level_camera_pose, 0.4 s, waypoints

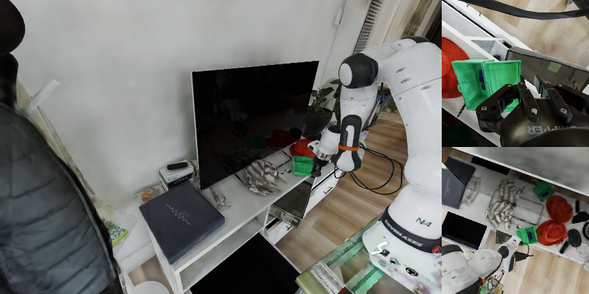R 556 669 808, 8 97 24, -32 25 -91, 25. Camera 1222, 1 52 85, 100 -2 0
R639667452508597524468525409025

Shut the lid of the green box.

R641675457518596521471526408026
